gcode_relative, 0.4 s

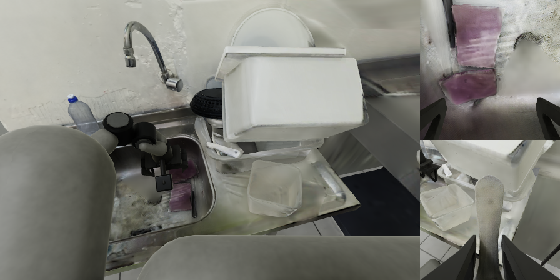R 267 -363 241, 73 61 -32, 64 -77 0, 25. L 450 199 17, 10 0 -100, -18 98 -2, 89. Base. Camera 62 61 573, 69 0 -73, 0 -100 0

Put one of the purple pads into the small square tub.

T1 G91 G1 X0.0 Y0.0 Z0.0 A0.0 B0.0 C0.0 S0.0
T2 G91 G1 X5.8 Y-11.1 Z-71.6 A1.7 B-0.7 C-2.1 S90.0
